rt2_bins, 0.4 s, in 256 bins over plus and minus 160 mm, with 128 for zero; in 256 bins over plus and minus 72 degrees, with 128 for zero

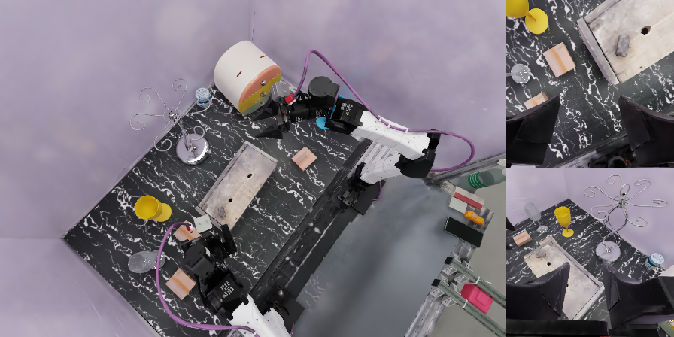R 391 -108 385, 67 73 -15, 74 -68 0, 49. L 304 235 216, 59 -30 -75, -49 -87 -4, 87. Camera 207 161 1056, 16 -23 -96, -79 -62 1

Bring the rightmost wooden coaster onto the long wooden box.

0 128 128 128 128 128 128 116 110 93 126 128 128 117 7
